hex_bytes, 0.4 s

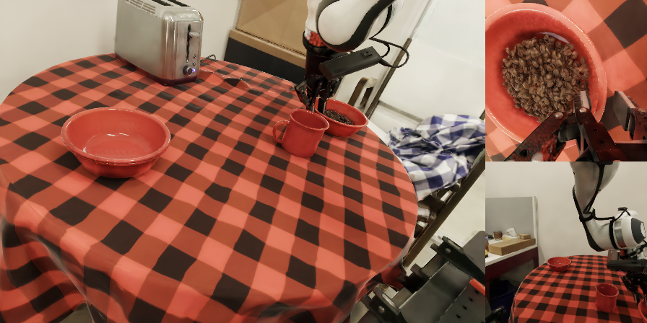R 267 295 739, 29 95 14, -83 32 -45, 31. Camera 349, 14 55 82, 97 -24 0

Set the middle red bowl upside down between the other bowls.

804B1D5417B077F618A91
